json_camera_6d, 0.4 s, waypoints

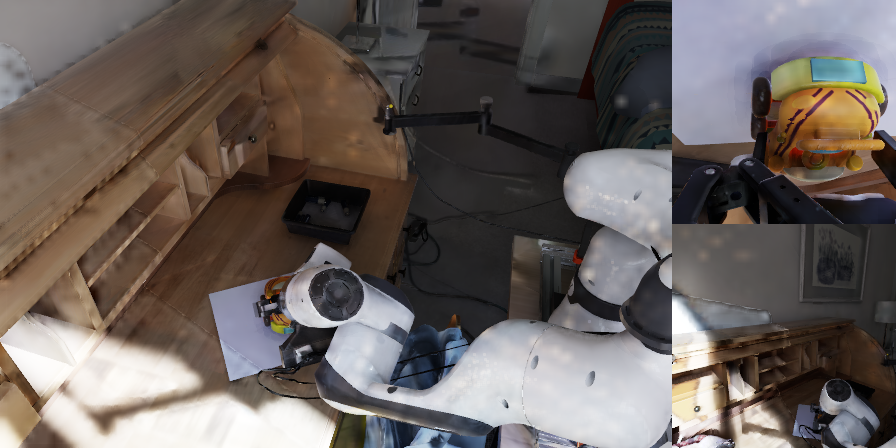R -91 145 987, -26 16 95, -93 21 -29, 73. Camera 803, 0 -76 -65
{"arm": {"position": [-0.091, 0.145, 0.987], "rotation": [0.248, 0.964, -0.091, -0.932, 0.211, -0.295], "gripper": 0.073}}

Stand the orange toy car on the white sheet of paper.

{"arm": {"position": [-0.089, 0.141, 0.978], "rotation": [0.248, 0.965, -0.091, -0.932, 0.211, -0.294], "gripper": 0.083}}
